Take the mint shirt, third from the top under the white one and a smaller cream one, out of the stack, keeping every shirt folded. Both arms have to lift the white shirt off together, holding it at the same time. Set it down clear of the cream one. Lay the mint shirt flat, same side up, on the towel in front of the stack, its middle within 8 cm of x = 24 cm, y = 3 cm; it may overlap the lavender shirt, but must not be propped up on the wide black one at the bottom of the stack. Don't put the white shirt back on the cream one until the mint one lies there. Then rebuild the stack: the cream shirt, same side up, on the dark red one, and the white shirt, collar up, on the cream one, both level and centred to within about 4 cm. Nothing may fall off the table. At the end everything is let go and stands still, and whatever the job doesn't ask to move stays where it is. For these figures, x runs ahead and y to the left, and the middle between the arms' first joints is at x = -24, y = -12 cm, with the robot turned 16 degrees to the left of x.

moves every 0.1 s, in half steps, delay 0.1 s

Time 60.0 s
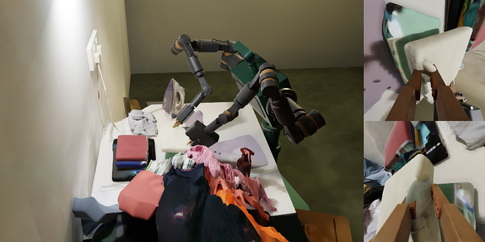C534 R491783653436566461511558581015e507691737 L514782620447578533420441511009e591662579

R483476494 L486480497
R483476494 L486480497501498499491
R483476494499498501490 L483480497
R483476494 L483480497501498501491
R482476496 L484480496
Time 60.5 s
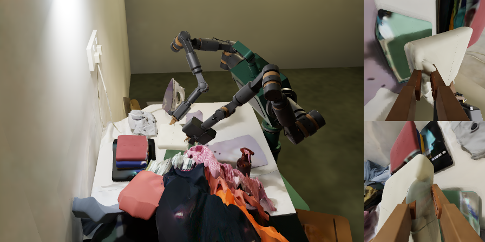C534 R487778652436566460510558581015e506688741 L510776619447578532420441510009e593662574

R483478494500498500490 L484480496500498500491
R479484493 L480486497
R473490493 L477494494500496500491
R473492493499498499490 L477496494
R473492493 L476494496
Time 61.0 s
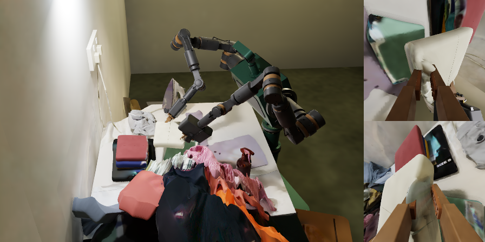C534 R481773650437566459508558581015e506687743 L505773618446578531420441508009e593663571

R476494493500498500490 L476496496500496500492
R475496491 L477498494
R473498493499498501490 L477500494
R473500493497498500490 L476502496501498499492
R473500493499498499490 L476500496501496499492
